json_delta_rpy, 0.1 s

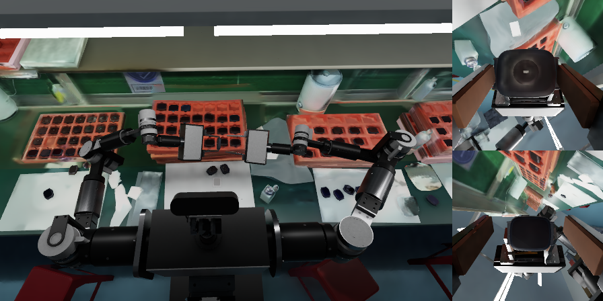R 423 -75 304, 25 94 -21, -84 10 -54, 62. L 415 -18 321, 27 -77 -57, 84 -10 54, 52. Camera -146 -42 1271, 49 -2 -87, -3 -100 1

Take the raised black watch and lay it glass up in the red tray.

{"right": {"position": {"x": -0.4, "y": 0.6, "z": 0.3}, "grip": 0.82}, "left": {"position": {"x": 0.0, "y": -0.6, "z": -0.4}, "grip": 0.55}}
